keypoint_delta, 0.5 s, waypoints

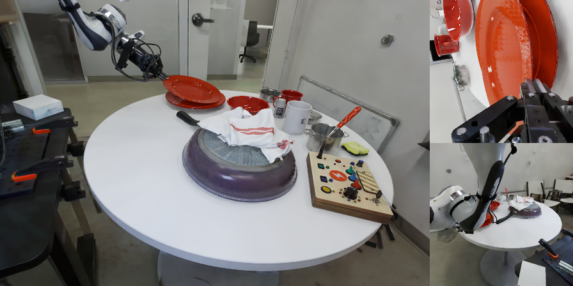R -196 280 981, 81 57 -16, -55 82 14, 4. Camera 365, 4 52 86, 100 -7 0

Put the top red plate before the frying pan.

R493400489496504495501496493
